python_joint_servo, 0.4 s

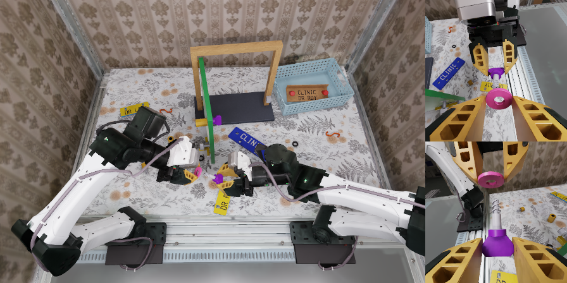R joints 59 57 31 7 -28 -4, 108 21 222, 4 96 -29, 99 -7 -9, 33. L joints -36 58 67 -69 42 50, 111 92 277, -9 -76 -64, -99 12 -1, 31. Camera -181 22 950, 49 3 -87, 0 -100 -3
right.servo_j([1.034, 1.002, 0.542, 0.128, -0.481, -0.072])
right.gripper.move(0.033)
left.servo_j([-0.630, 1.012, 1.169, -1.198, 0.735, 0.881])
left.gripper.move(0.031)

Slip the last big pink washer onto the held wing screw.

right.servo_j([1.036, 0.994, 0.535, 0.168, -0.479, -0.069])
right.gripper.move(0.000)
left.servo_j([-0.630, 1.012, 1.169, -1.196, 0.740, 0.879])
left.gripper.move(0.000)
